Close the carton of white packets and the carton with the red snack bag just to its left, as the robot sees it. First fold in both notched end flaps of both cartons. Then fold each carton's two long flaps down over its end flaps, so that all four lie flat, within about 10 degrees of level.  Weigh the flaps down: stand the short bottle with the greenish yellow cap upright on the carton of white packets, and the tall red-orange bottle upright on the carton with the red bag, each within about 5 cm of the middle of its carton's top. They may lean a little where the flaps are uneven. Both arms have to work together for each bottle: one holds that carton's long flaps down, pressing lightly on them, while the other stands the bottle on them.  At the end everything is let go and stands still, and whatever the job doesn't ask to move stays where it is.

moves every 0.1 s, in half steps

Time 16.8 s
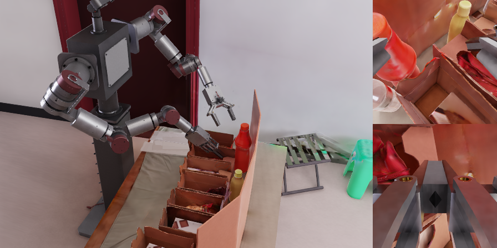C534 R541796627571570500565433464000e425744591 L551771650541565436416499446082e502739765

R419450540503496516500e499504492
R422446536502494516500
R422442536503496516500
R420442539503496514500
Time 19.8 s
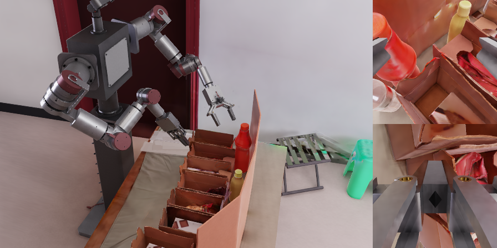C534 R501797646556583507579449466000e424747588 L551771650541565436416499446082e502739765

R515524495
R513518493e511498483
R517508494e518492485
R529500492
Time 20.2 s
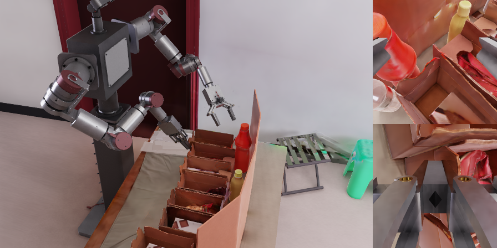C534 R504801645555583507580450466000e425746586 L551771650541565436416499446082e502739765

R529498492
R527500492
R527504492
R527504492
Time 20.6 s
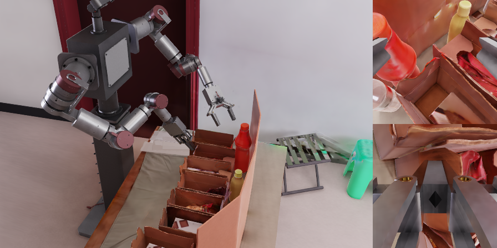C534 R509802644555583507580450466000e427745585 L551771650541565436416499446082e502739765

R524508491
R522514490
R520516491
R518518491
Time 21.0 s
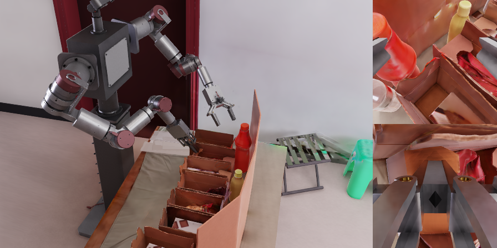C534 R513804642555583507580450466000e429744585 L551771650541565436416499446082e502739765

R516522492
R513520493
R507514495
R502508499
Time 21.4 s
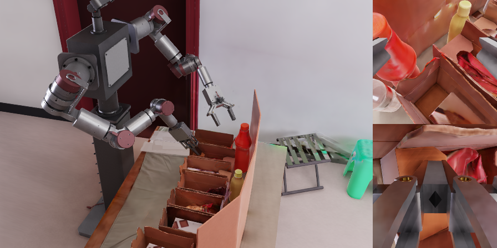C534 R516807641556583507579450466000e429744584 L551771650541565436416499446082e502739765

hold
R499500498
R467476508
R434454517
